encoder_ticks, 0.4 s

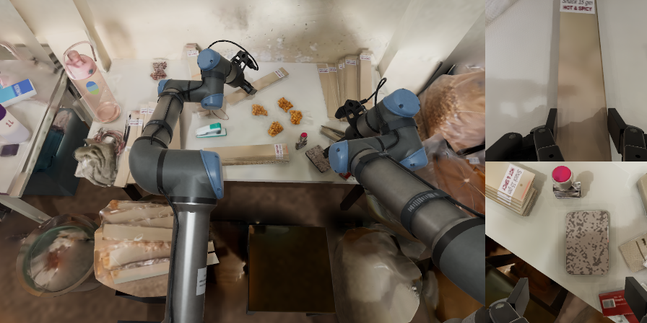R joints -79 -107 -108 -44 103 -20, 595 -262 131, 14 25 -96, 54 -83 -14, 87. L joints -91 -161 -37 -47 61 44, 960 22 38, 37 -50 -79, -80 -61 1, 49. Camera 74 39 958, 49 1 -87, 3 -100 1
1151,835,818,1547,3221,1817,87,1008,221,1630,1516,2744,2544,49

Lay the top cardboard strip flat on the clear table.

1151,835,818,1547,3221,1817,88,1007,168,1711,1495,2748,2536,39
